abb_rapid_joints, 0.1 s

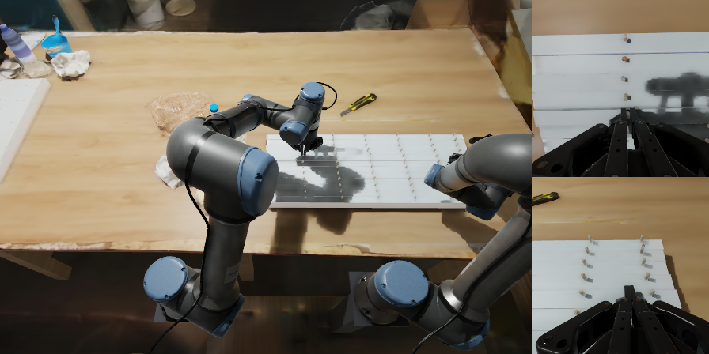R joints -123 -120 -124 14 113 -26, 507 -663 57, 71 1 -70, 1 -100 0, 0. L joints -115 -118 -95 -58 90 -27, 509 -87 65, 0 0 -100, 1 -100 0, 6. Camera -191 29 1043, 52 2 -86, 2 -100 -1
T_ROB_R: MoveAbsJ [-122.6,-120.0,-123.7,14.0,113.0,-25.5], vmax, fine, tool0;
T_ROB_R: g_MoveTo 0.0;
T_ROB_L: MoveAbsJ [-115.4,-117.8,-94.5,-57.8,90.1,-26.8], vmax, fine, tool0;
T_ROB_L: g_MoveTo 6.3;

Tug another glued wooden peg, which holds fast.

T_ROB_R: MoveAbsJ [-122.5,-120.0,-123.8,14.1,112.9,-25.5], vmax, fine, tool0;
T_ROB_L: MoveAbsJ [-115.4,-117.7,-94.6,-57.7,90.2,-26.9], vmax, fine, tool0;
T_ROB_L: g_MoveTo 2.1;
